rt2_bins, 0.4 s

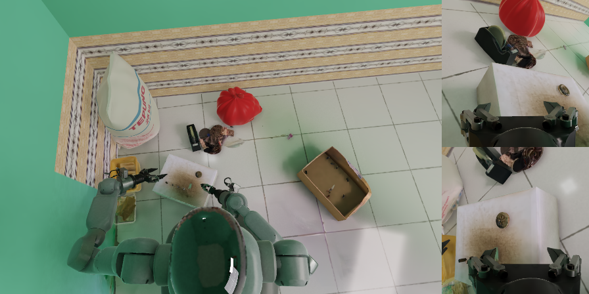R 334 66 156, 39 50 -77, -25 -75 -61, 87. L 421 326 151, 44 -67 -61, -46 -74 49, 89. Camera 53 -24 1584, 34 2 -94, 1 -100 -1

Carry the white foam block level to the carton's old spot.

0 128 130 125 128 128 128 23 127 127 125 128 128 128 21
